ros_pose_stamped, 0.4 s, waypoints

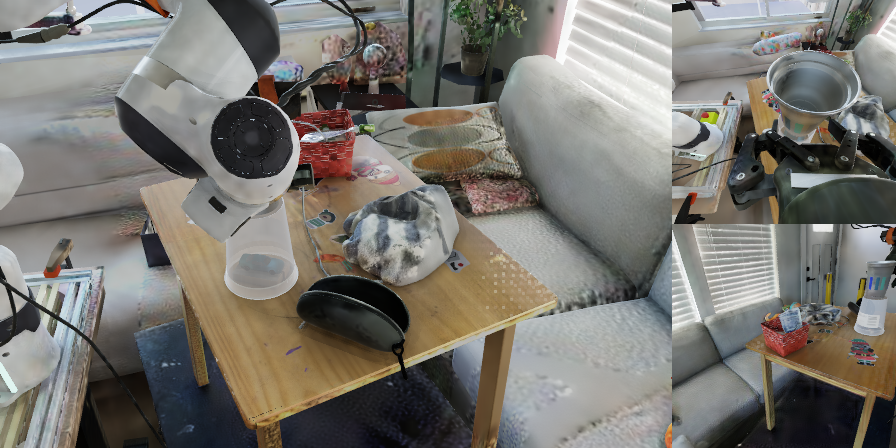R 430 -73 180, 1 78 -63, 100 -2 -1, 88. Camera 417 -823 647, 13 80 -58, 99 -16 0
pose: {position: {x: 0.4297, y: -0.0726, z: 0.1796}, orientation: {x: -0.646, y: -0.629, z: -0.306, w: 0.305}}
gripper: {position: 0.0877}

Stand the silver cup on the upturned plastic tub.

pose: {position: {x: 0.4285, y: -0.1187, z: 0.2072}, orientation: {x: -0.639, y: -0.632, z: -0.310, w: 0.310}}
gripper: {position: 0.0882}
